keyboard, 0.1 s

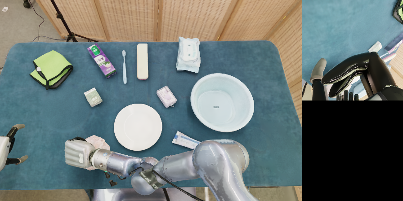R -228 712 81, -2 100 1, -100 -2 4, 39, tips -17 95 118, -33 129 142, -31 82 86, -44 80 72, -56 85 58. L -442 665 108, 44 78 44, 0 -49 87, 100, tips 26 62 138, 36 149 138, 39 76 92, 48 77 72, 67 76 67. Camera 806, 1 93 37, 100 -1 0

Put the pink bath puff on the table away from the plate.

R> a2 f13 s1 q1 x8
